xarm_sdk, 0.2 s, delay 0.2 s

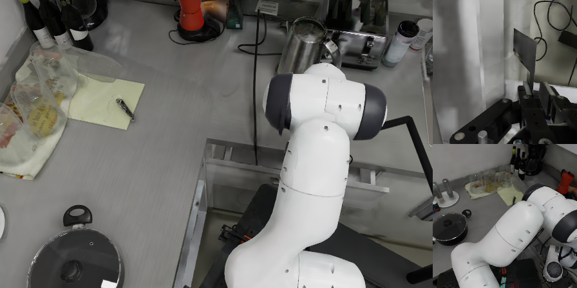R 403 73 -77, 21 15 -97, -91 -34 -25, 15. Camera -174 62 1142, 42 25 -87, 52 -85 0
arm.set_servo_cartesian([402.6, 72.8, -77.2, -165.6, 3.9, -68.7])
arm.set_gripper_position(150)

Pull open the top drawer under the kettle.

arm.set_servo_cartesian([406.9, 75.7, -75.7, -164.9, 4.1, -68.5])
arm.set_gripper_position(146)
